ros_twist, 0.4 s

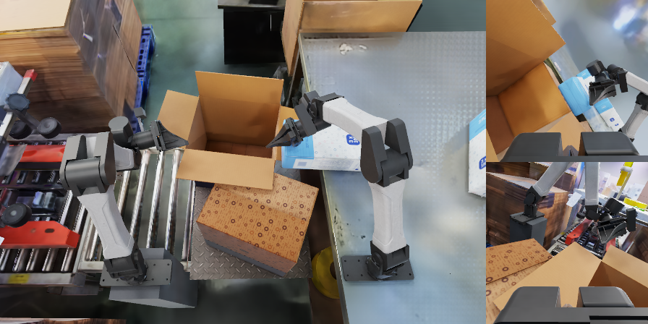R 367 -52 420, -33 92 -21, 89 37 26, 0. L 391 228 405, 32 -95 -4, -51 -21 84, 0. Camera -122 46 1212, 48 -1 -88, -2 -100 0

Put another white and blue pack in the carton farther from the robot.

right_twist: {linear: {x: -0.003, y: -0.035, z: -0.003}, angular: {x: -0.05, y: 0.03, z: -0.02}}
right_gripper: {position: 0.000}
left_twist: {linear: {x: 0.012, y: 0.032, z: 0.002}, angular: {x: 0.02, y: -0.01, z: 0.05}}
left_gripper: {position: 0.000}
